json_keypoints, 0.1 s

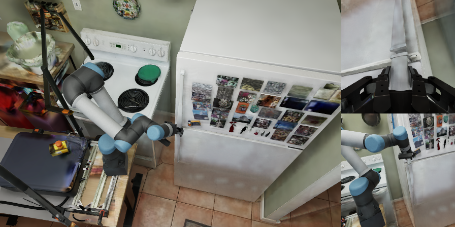R 424 50 261, 47 53 -70, -74 67 1, 30. Camera 326 -713 1481, 4 58 -81, 100 -6 0
{"arm": {"points": [367.5, -13.3, 345.9, 442.6, 33.6, 261.1, 405.9, 66.8, 261.5]}}

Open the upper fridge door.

{"arm": {"points": [366.8, -23.6, 345.9, 437.3, 27.8, 261.2, 407.5, 53.9, 261.4]}}
